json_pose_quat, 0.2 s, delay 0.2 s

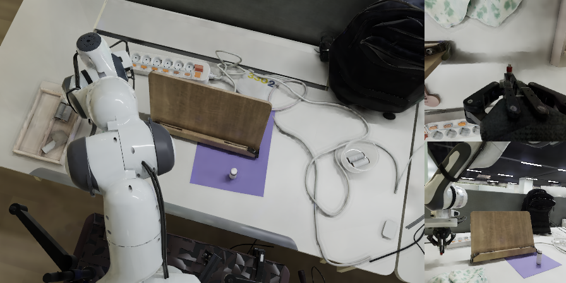R 580 356 56, -1 0 -100, 8 100 0, 8. Camera 119 -118 1322, 29 8 -96, 26 -97 0
{"arm": {"position": [0.580, 0.356, 0.056], "rotation": [0.005, -0.039, -0.999, 0.002], "gripper": 0.008}}

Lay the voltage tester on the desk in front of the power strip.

{"arm": {"position": [0.584, 0.347, 0.015], "rotation": [0.000, -0.035, -0.999, 0.001], "gripper": 0.000}}
